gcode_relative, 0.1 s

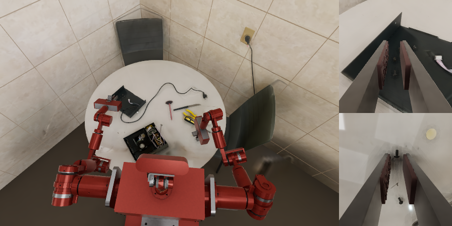R 416 -203 12, 0 1 -100, 96 28 0, 14. L 667 407 68, 85 -7 -52, -7 -100 1, 13. Camera -119 -17 1225, 51 2 -86, 7 -100 3

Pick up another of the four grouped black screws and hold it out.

T1 G91 G1 X0.0 Y0.0 Z0.0 A0.0 B0.0 C0.0 S10.5
T2 G91 G1 X0.0 Y0.0 Z0.0 A0.0 B0.0 C0.0 S11.2
